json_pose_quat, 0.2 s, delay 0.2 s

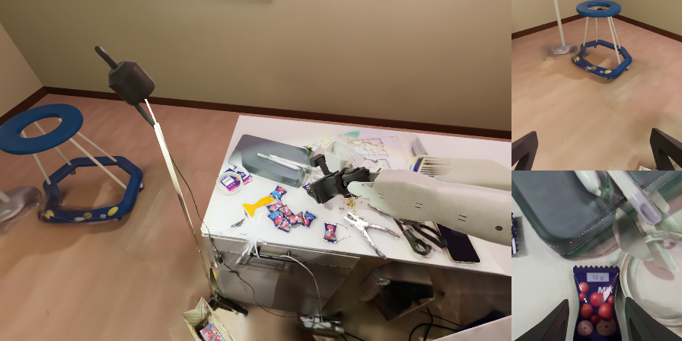R 454 -480 24, 60 -8 -80, -12 -99 1, 46. L 440 249 87, 93 0 -36, -1 -100 -2, 89. Base. Head -40 48. Camera 185 8 697, 51 -43 -74, -64 -76 0
{"right": {"position": [0.454, -0.480, 0.024], "rotation": [0.023, 0.946, -0.056, 0.319], "gripper": 0.046}, "left": {"position": [0.440, 0.249, 0.087], "rotation": [0.005, -0.825, 0.011, -0.564], "gripper": 0.089}, "base": [0.000, 0.000, 0.000], "head": [-0.703, 0.840]}

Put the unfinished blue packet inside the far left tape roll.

{"right": {"position": [0.455, -0.479, 0.015], "rotation": [0.023, 0.945, -0.058, 0.321], "gripper": 0.045}}
